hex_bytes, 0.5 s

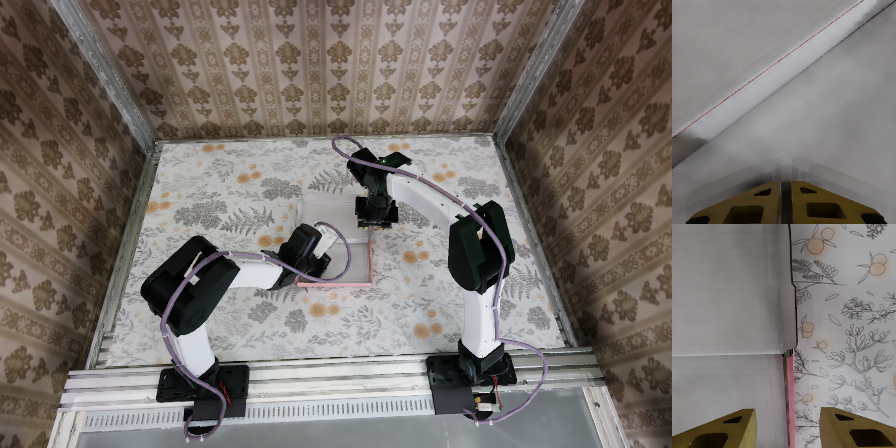R 105 833 501, -2 100 7, 100 2 -3, 26. L -27 920 454, 39 76 52, 79 1 -61, 0. Camera 935, 1 86 52, 100 -1 0

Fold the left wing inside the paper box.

97E7F97E580E8557FFB8F800800800800800800FFF
